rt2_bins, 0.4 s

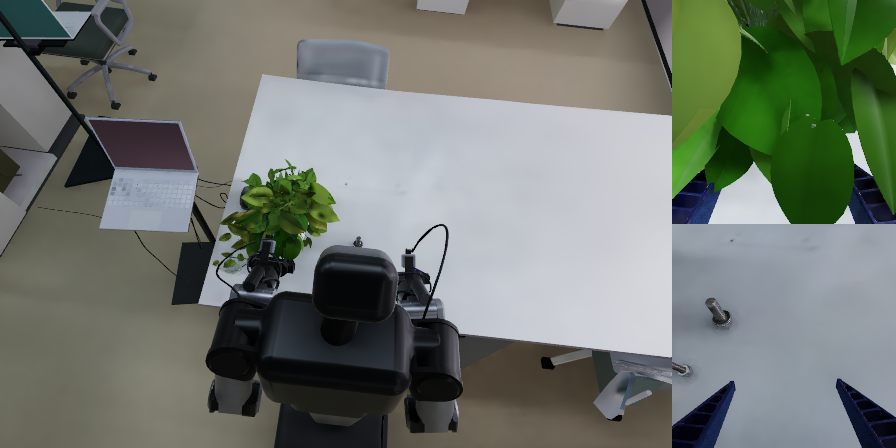R 352 -194 130, 76 14 -64, 15 -99 -3, 93. L 355 235 137, 80 -5 -60, -5 -100 1, 90. Camera -190 -2 1410, 48 3 -88, 10 -99 2

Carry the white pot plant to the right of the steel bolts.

0 155 188 149 127 149 135 78 182 162 155 119 138 171 119
